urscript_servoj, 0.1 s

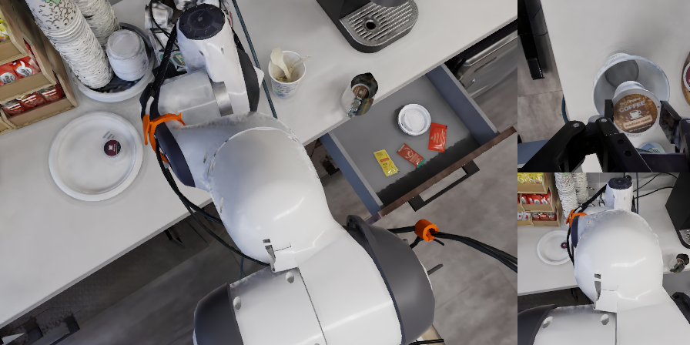R joints 7 8 -17 -127 2 135 86, 539 -98 168, 0 -2 -100, 99 -13 0, 47. Camera 163 25 1086, 23 -13 -96, -49 -87 0
servoj([0.1242, 0.1339, -0.3023, -2.2083, 0.0307, 2.3492, 1.4938])
rq_move(120)

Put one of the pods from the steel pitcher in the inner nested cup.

servoj([0.1083, 0.2084, -0.2856, -2.2278, 0.0818, 2.4360, 1.4645])
